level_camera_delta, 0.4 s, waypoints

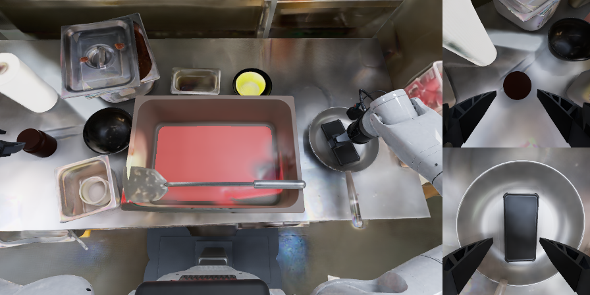R 441 791 285, 1 100 8, 95 -3 30, 90. L -633 719 265, 20 91 37, 87 1 -50, 89. Camera 857, 2 95 32, 100 -2 0

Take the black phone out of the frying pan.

R504508516492501496499 L501501500500502499501
